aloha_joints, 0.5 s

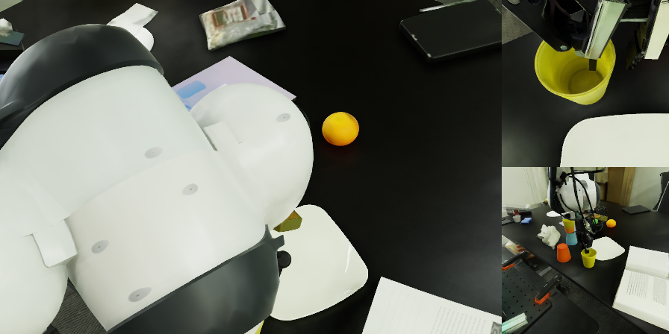R joints -44 47 40 -128 -71 141 -107, 469 10 76, -6 -13 -99, 33 93 -14, 30. Camera 103 -364 958, 50 45 -74, 67 -74 0
[-0.760, 0.819, 0.702, -2.241, -1.244, 2.455, -1.869, 0.36]

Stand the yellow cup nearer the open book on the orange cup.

[-0.762, 0.798, 0.716, -2.256, -1.229, 2.451, -1.862, 0.01]
